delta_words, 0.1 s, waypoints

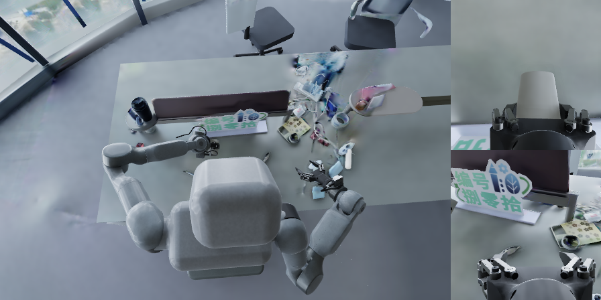R 403 1076 355, -37 58 73, 89 1 45, 89. L -83 1203 514, 22 93 30, -97 19 14, 68. Camera 1292, -1 93 38, 100 1 0

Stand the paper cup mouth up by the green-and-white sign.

L down 2 near 6 tipaway 7 cw 5 tipright 2 close 14
